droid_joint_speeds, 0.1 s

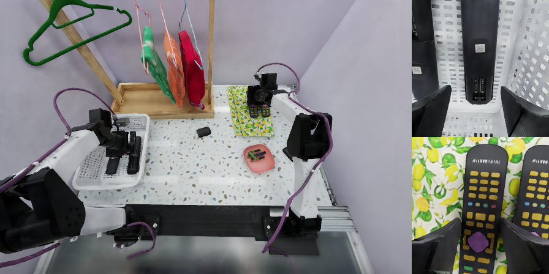R joints 6 142 116 -18 1 -1, 623 -240 42, 72 6 -69, 10 -100 1, 51. L joints 16 89 56 -41 2 8, 279 380 67, 28 3 -96, 12 -99 0, 69. Camera 29 26 703, 47 0 -88, 1 -100 0

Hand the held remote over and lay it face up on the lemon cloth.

[0.01, 0.04, -0.02, 0.06, 0.03, 0.01, 0.88, 0.00, 0.00, 0.00, 0.00, 0.00, 0.00, 0.21]
